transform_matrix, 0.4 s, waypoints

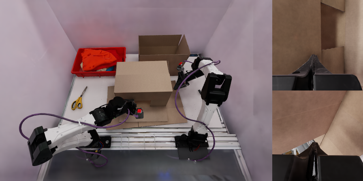R 333 -230 121, -9 81 -58, 19 -55 -81, 0. L 218 62 156, 55 -68 -48, -66 0 -75, 0. Camera -122 25 855, 51 2 -86, 0 -100 -2
right matrix: 0.977 0.195 -0.086 0.333 0.182 -0.554 0.812 -0.230 0.111 -0.809 -0.577 0.121; gripper: 0.000
left matrix: -0.512 -0.659 0.551 0.218 -0.730 -0.004 -0.683 0.062 0.452 -0.752 -0.479 0.156; gripper: 0.000

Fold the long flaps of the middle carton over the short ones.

right matrix: 0.979 0.184 -0.084 0.332 0.173 -0.542 0.823 -0.228 0.106 -0.820 -0.562 0.122
left matrix: -0.513 -0.656 0.553 0.218 -0.729 -0.008 -0.684 0.062 0.454 -0.754 -0.475 0.157
